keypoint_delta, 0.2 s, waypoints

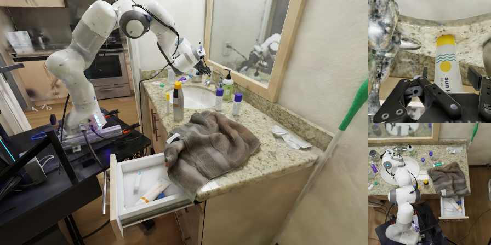R 160 367 1277, 55 70 45, -66 3 75, 69. Camera 461, 0 52 86, 100 0 0

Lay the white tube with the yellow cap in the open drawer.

R517521515496500511500496503
